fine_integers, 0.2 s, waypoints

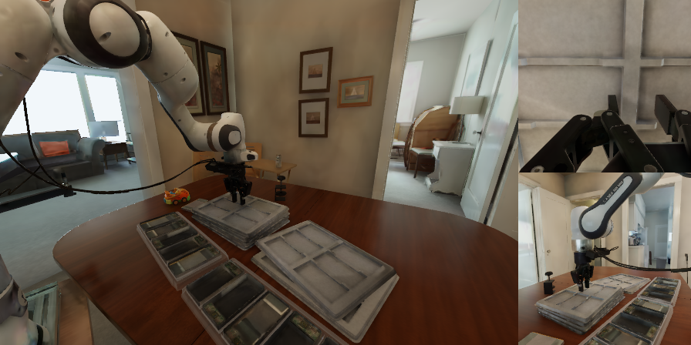R 638 151 83, 1 -3 -100, -18 98 -3, 42. Camera 181 -494 438, 64 72 -29, 74 -67 -2
63787,15055,8297,-2761,31180,-460,4192

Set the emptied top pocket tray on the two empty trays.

63943,14834,5886,-2981,31182,24,4211
